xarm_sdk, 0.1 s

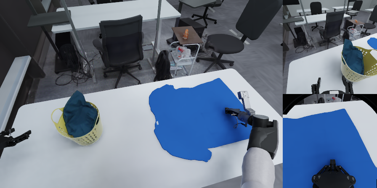R 471 -690 11, 71 -15 -69, -21 -98 0, 0. L 465 429 250, 76 -31 -58, -38 -93 0, 70. Camera 137 -19 794, 60 -14 -79, -23 -97 0
right.set_servo_cartesian([470.9, -690.1, 11.4, 179.7, -46.2, -11.7])
right.set_gripper_position(0)
left.set_servo_cartesian([465.4, 428.8, 250.3, -179.7, -54.8, -22.6])
left.set_gripper_position(850)

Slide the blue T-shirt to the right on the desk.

right.set_servo_cartesian([466.0, -710.7, 7.2, 179.5, -44.9, -13.0])
